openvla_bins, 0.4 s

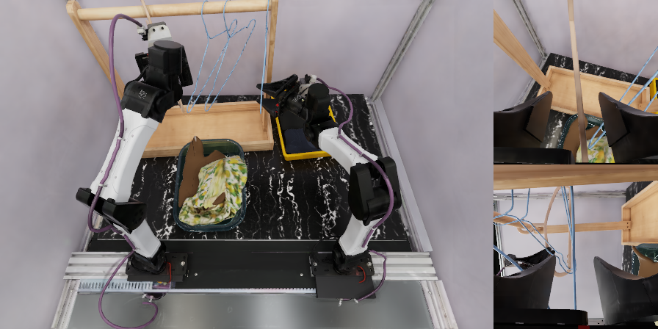R 48 -228 862, -74 -57 36, 2 51 86, 57. L -223 -255 759, -29 -63 72, 95 -27 15, 68. Camera 966, -2 -50 -86

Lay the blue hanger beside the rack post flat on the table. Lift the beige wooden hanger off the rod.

128 128 128 128 128 128 166 128 128 128 128 128 128 202
